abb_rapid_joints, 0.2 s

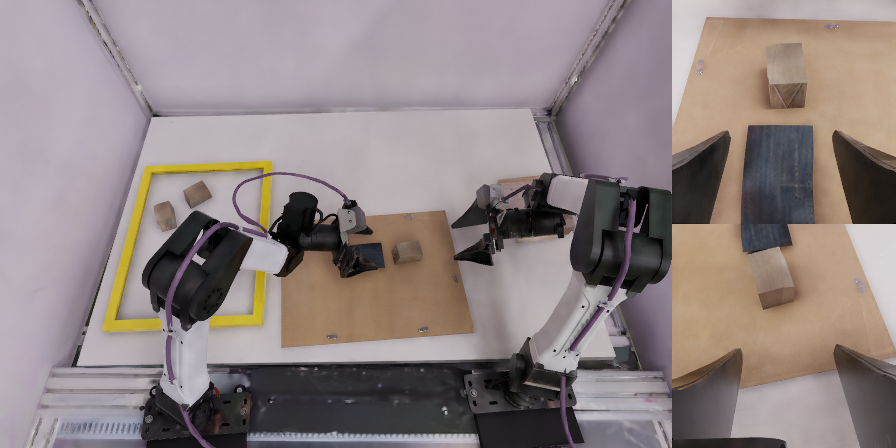R joints -17 112 63 -62 -68 -111, 308 -248 66, 14 93 -35, 99 -15 -2, 76. L joints -34 119 54 40 52 19, 311 -55 53, 2 -97 -26, -100 -2 2, 85. Camera -98 30 856, 51 -1 -86, -7 -100 -3
T_ROB_R: MoveAbsJ [-16.8,111.6,63.4,-62.2,-68.0,-110.5], vmax, fine, tool0;
T_ROB_R: g_MoveTo 75.9;
T_ROB_L: MoveAbsJ [-34.0,119.1,53.9,40.0,52.3,19.4], vmax, fine, tool0;
T_ROB_L: g_MoveTo 84.9;

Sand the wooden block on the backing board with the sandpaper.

T_ROB_R: MoveAbsJ [-14.5,111.8,63.3,-59.3,-66.4,-108.0], vmax, fine, tool0;
T_ROB_R: g_MoveTo 75.3;
T_ROB_L: MoveAbsJ [-33.9,120.7,54.5,41.1,53.2,19.6], vmax, fine, tool0;
T_ROB_L: g_MoveTo 84.8;
